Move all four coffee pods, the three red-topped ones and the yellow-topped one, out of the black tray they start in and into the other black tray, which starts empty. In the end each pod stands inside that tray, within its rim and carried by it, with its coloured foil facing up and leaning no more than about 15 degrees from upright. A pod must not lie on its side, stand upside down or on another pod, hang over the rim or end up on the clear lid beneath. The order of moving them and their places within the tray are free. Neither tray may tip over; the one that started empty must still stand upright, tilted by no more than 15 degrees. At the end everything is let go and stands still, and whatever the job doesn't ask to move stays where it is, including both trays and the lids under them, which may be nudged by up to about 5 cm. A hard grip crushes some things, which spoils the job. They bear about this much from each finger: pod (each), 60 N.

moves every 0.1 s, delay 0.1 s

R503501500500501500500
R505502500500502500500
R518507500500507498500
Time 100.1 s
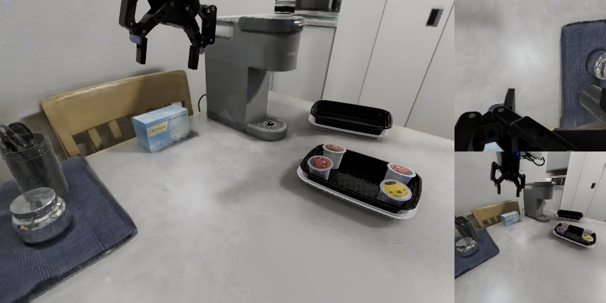C533 R475531355483597484424476440088e586447301

R531511500501513497500
R552516499501521495500
R570518497501527494500
R586520494501532492500
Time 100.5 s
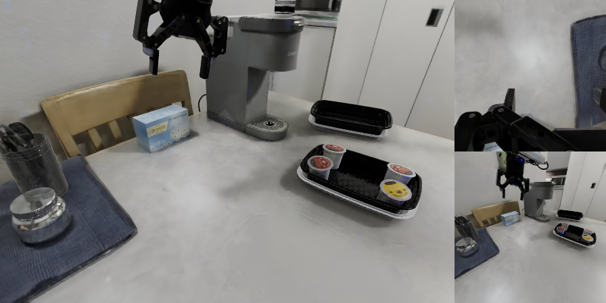C533 R481536357484598486416479450088e589443300

R595521491501534492500
R599521488502536492500
R600522486502536492500
R599522485502536492500
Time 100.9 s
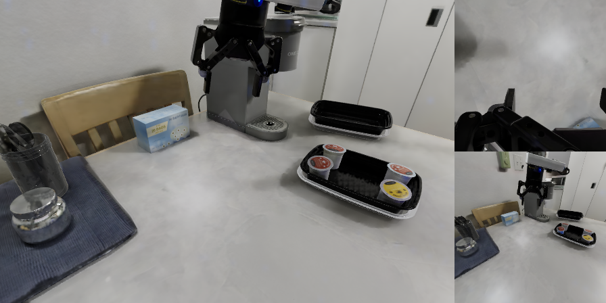C533 R504545359488599492403487480088e597433295

R598522486503536491500
R593521487503535492500
R589520488503534492500
R574515488503528494500
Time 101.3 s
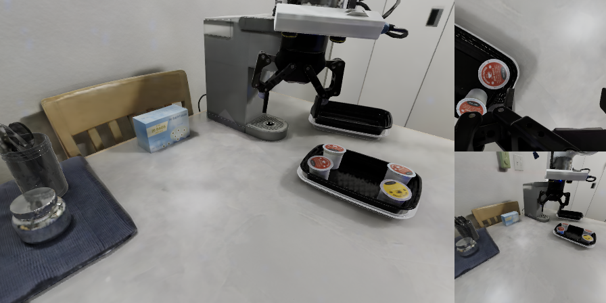C533 R531554359495600497401496516088e606426290

R561510489503524495500
R540503490502516497500
R525499491502510498500
R513495493501506500500
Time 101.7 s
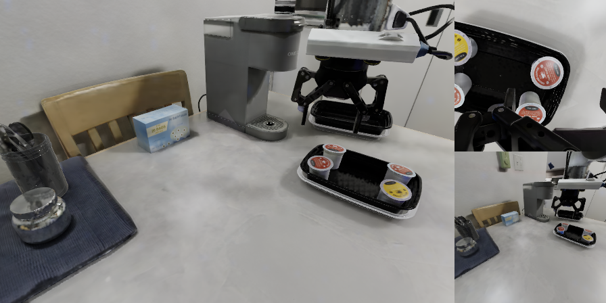C533 R548559358500600498407501537088e610423288

R507494494502503500500
R504493496
R504494496
R504494497
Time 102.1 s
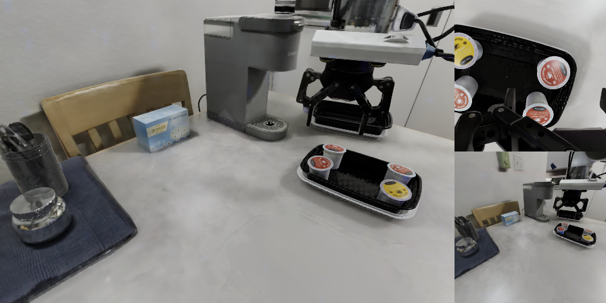C533 R549560357500600499408501540088e611422287

R504494497
R504494497
R502495497
R501497498
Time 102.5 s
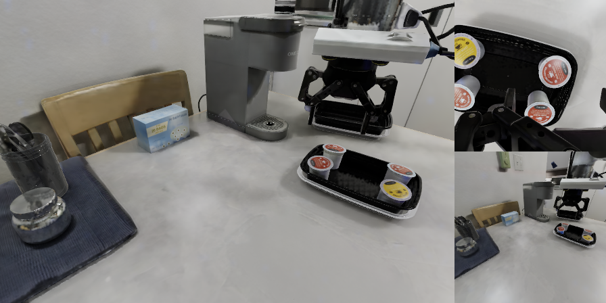C533 R550558356501600500409501541088e612421286

hold
hold
R500502501
R500502502
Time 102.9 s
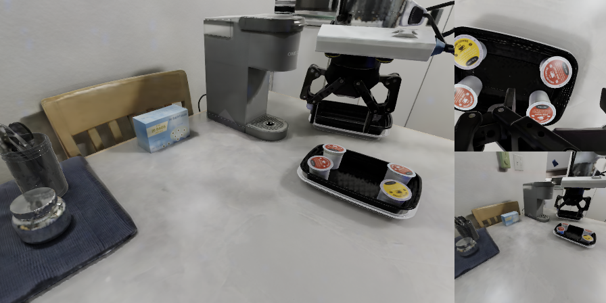C533 R551558356500600500409500541088e613421286

R499502502
R499502502
R499502501
R499502501
R499502501
R499502501
R499502502
R498501502
R496505504499501500500
R493509506499502500500
R491518508
R488527509500503500500
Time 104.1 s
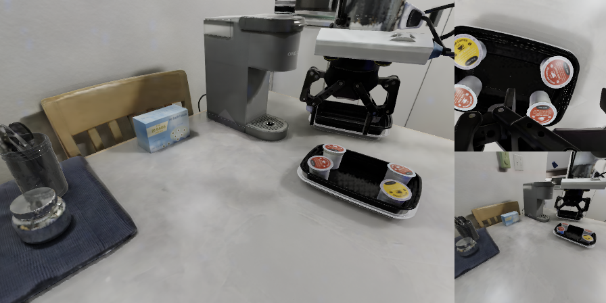C533 R551559356501600500409501541088e612421286

R489536508499504501500
R489541505499503501500
R490542503498503501500
R491540502
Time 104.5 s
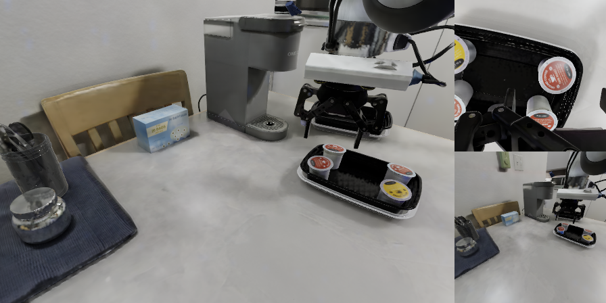C533 R550568358502600501410501543088e606425290

R492532502
R493524503
R493514503
R493506503498500503500
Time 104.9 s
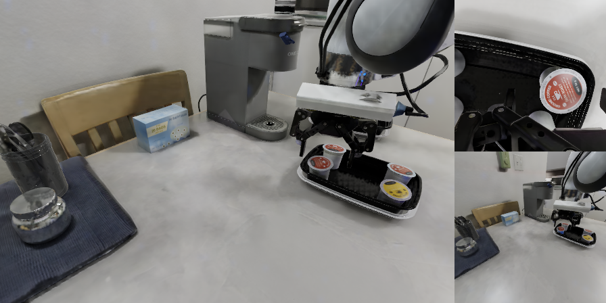C533 R549578358503600501410502544088e600430293

R493501502498499503500
R494499501498499503500
R495499501498499503500
R495500500498499502500
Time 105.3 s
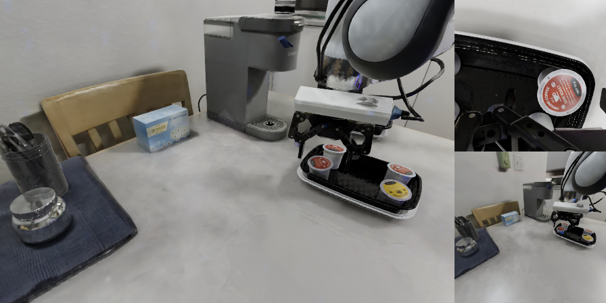C533 R549579358502600501410502544088e599431294

R496500501
R498500500
hold
hold
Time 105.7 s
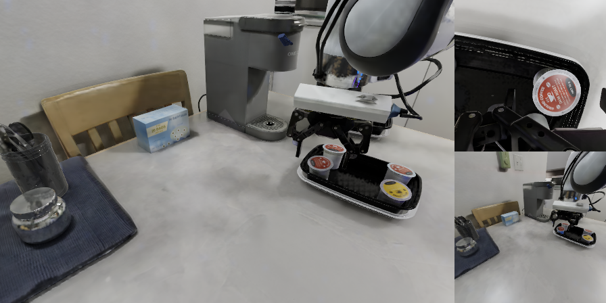C533 R548579359500600500410500544088e600431295

hold
hold
hold
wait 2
R500499500500501500460
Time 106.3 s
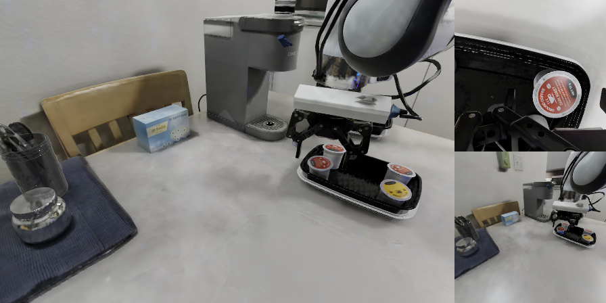C533 R548579358501600500410501543088e599431295

R500499500500501500460
R500499500500501500460
R500500500500500500460
R501500500500500500460
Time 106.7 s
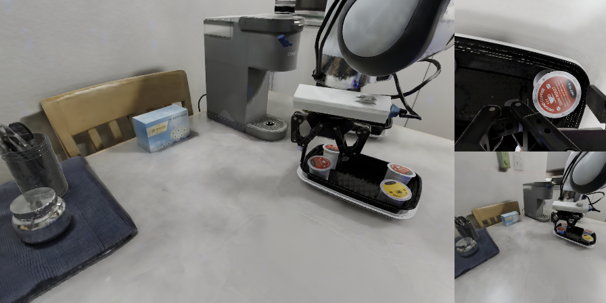C533 R548579358501600500410501544059e599431295

R501499500500500500460
R503494498499500499460
R505489495498500498460
R505475496498500498460
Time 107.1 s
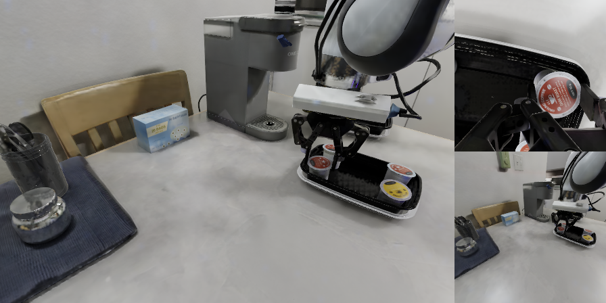C533 R548579358501600499410501544049e600431295

R504461497
R502450503502500501490
R501444507503500501490
R508453517503499501490
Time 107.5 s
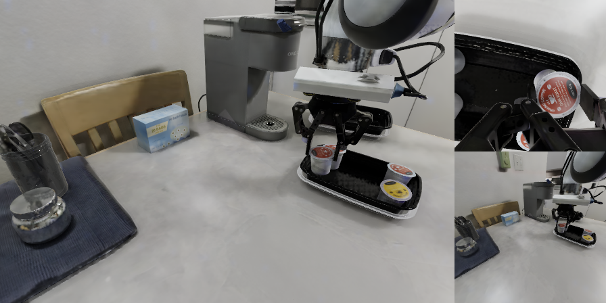C533 R547571359501600497410502544049e603428293

R514464525
R522479541502498499490
R528490555502497498490
R531497568502496498490
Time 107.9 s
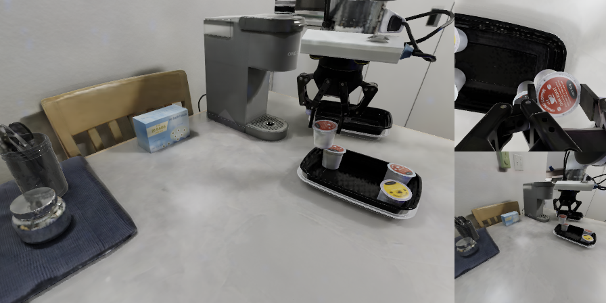C533 R549560366498600498410499544049e608425292

R531502575501496498490
R529505579501495498490
R526506579500495498490
R524508580500495498490
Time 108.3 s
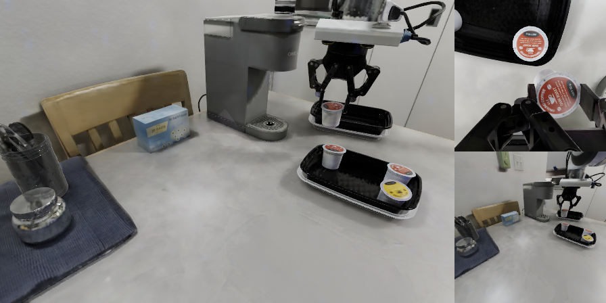C533 R560559387499600499409500542049e608429300

R523508580500496499490
R522510579500496499490
R521511577501496499490
R517513567501496499490
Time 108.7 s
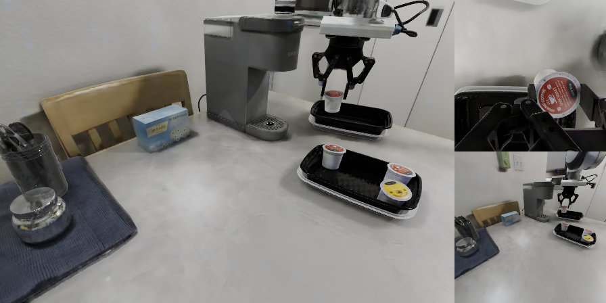C533 R568559409500600499408500539049e607437311

R512513556500497499490
R506512539
R501510527
R497507516
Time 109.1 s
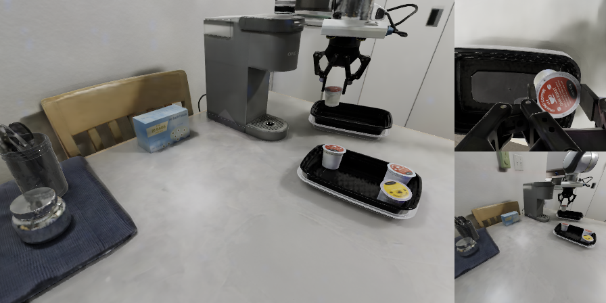C533 R573562424500600499407501538049e607446320

R496504509
R497502506
R498501504
R499501503
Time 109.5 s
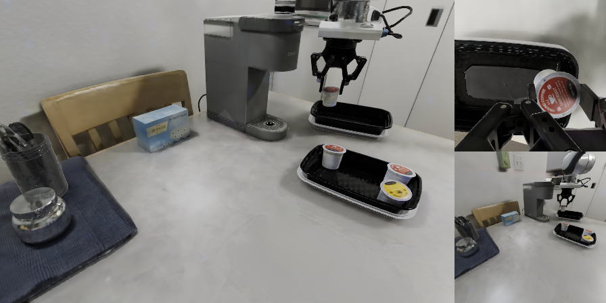C533 R573563426501600499407501537049e606449322

R499502503
R500502503
R500502502
hold
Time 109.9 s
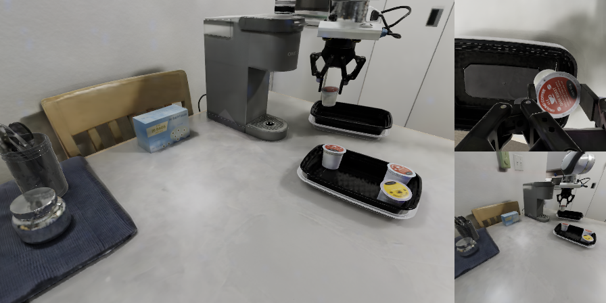C533 R573563426501600499407501537049e606450322

hold
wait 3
R500506504502499501490
R501512509504499502490
R503522510504500502490
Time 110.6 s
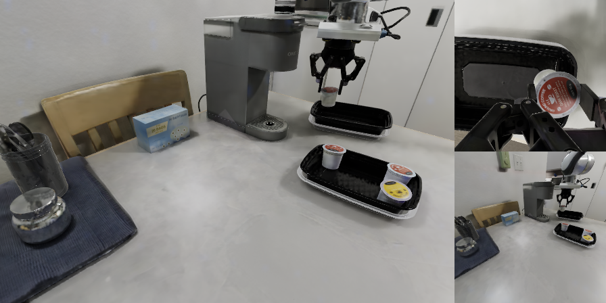C533 R572564427500600499407501536049e606450323

R505530508504500501490
R504532505503500500490
R502530503
R500522502
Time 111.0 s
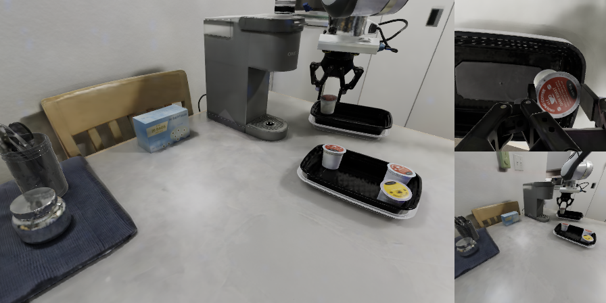C533 R574571429500600501407500536049e606454325

R499515503
R501509499501500500490
R503506494499500500490
R502503495
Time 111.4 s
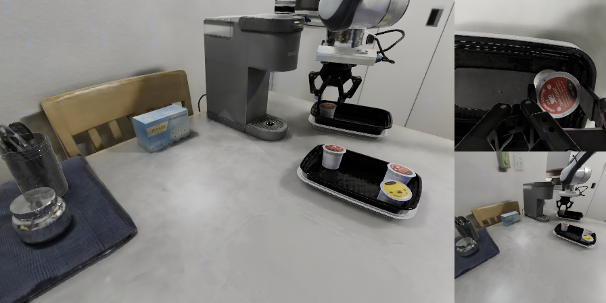C533 R574576428500600500407500536049e605456326

R502502496
R502501496499500500539
R501500496499500500539
R502495494498500499539
